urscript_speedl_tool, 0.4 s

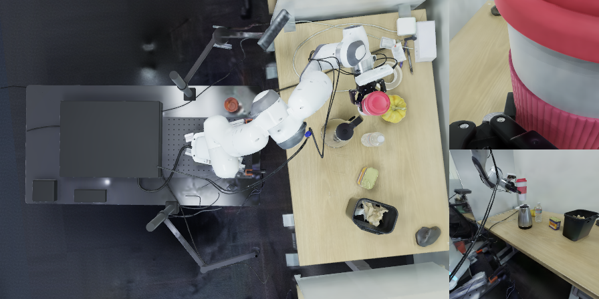R 563 1711 176, 34 41 -85, -93 1 -37, 79. Camera 1997, -2 100 0, 100 2 0

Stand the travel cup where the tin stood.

speedl(in_tool([-0.111, -0.079, 0.009, -0.14, 0.00, 0.07]), a=5)
rq_move(143)
